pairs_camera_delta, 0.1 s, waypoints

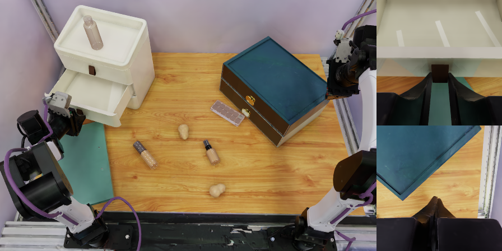R 410 -90 855, 4 4 100, 100 7 -4, 0. L -372 -35 1003, 30 -63 72, 95 27 -16, 20. Camera 960, 0 -51 -86

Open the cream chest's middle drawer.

R: position x=+0 y=+0 z=+0 rotation rx=-0.3 ry=-0.3 rz=-0.2 | L: position x=-1 y=+7 z=-3 rotation rx=-0.4 ry=+0.2 rz=-0.3 grip=-6
